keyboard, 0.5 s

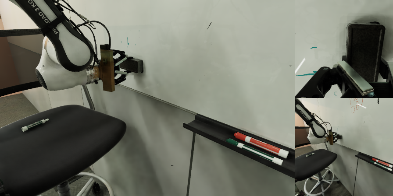R -72 159 765, 72 1 70, 0 100 -1, 50. Camera 305, 0 38 93, 100 0 0

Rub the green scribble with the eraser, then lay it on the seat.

> a23 f11 w8 x40
